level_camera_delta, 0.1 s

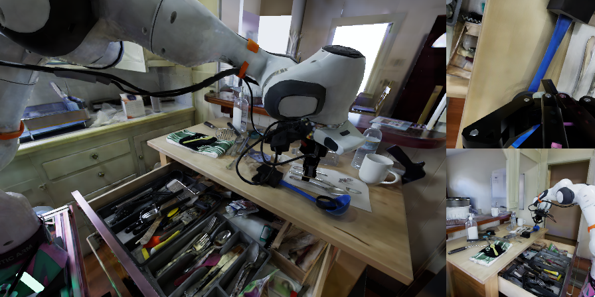R 256 311 445, 14 96 26, 37 -29 88, 0. Camera 415, 1 45 89, 100 -3 0

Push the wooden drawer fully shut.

R473501471491488497499
